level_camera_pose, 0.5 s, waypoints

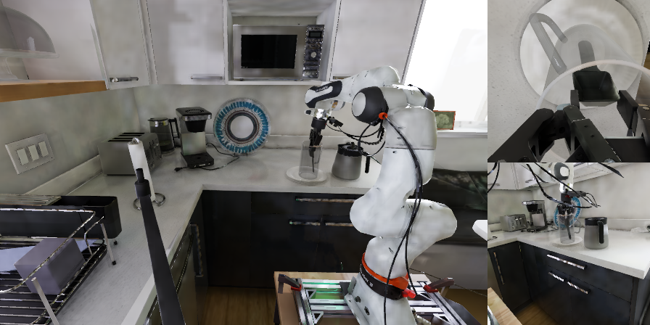R 381 384 1147, -13 99 0, -4 0 -100, 44. Camera 559, 0 38 92, 100 0 0
R595596537487599500496500400044

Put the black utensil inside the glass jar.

R595596537487599500496500400059
